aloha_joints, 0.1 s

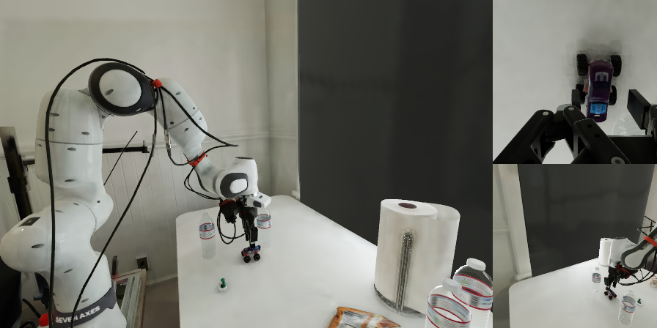R joints -12 11 23 -137 -10 149 26, 494 106 73, 1 1 -100, 11 99 1, 53. Camera 228 -561 533, 37 91 -19, 92 -38 -5
[-0.216, 0.197, 0.407, -2.396, -0.173, 2.603, 0.447, 0.60]

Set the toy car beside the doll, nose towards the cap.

[-0.212, 0.209, 0.405, -2.382, -0.181, 2.584, 0.449, 0.59]
